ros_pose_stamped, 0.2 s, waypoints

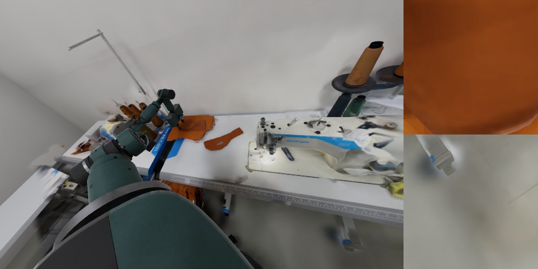R 555 -398 -184, 48 1 -88, -3 -100 -3, 86. L 480 801 42, 1 -1 -100, -83 -56 0, 63. Base. Head 52 56. Camera 288 41 644, 26 66 -71, 72 -62 -31
right_pose: {position: {x: 0.5554, y: -0.3981, z: -0.1840}, orientation: {x: -0.968, y: 0.020, z: -0.249, w: 0.010}}
right_gripper: {position: 0.0860}
left_pose: {position: {x: 0.4796, y: 0.8006, z: 0.0416}, orientation: {x: 0.883, y: -0.470, z: 0.005, w: 0.000}}
left_gripper: {position: 0.0626}
base: {forward: 0.0000, left: 0.0000, turn_left: 0.000}
head: {pan: 0.900, tilt: 0.977}

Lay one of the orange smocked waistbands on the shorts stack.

right_pose: {position: {x: 0.5551, y: -0.3983, z: -0.1844}, orientation: {x: -0.968, y: 0.021, z: -0.249, w: 0.010}}
left_pose: {position: {x: 0.4786, y: 0.7999, z: 0.0392}, orientation: {x: 0.883, y: -0.470, z: 0.005, w: 0.001}}
left_gripper: {position: 0.0782}
head: {pan: 0.897, tilt: 0.977}
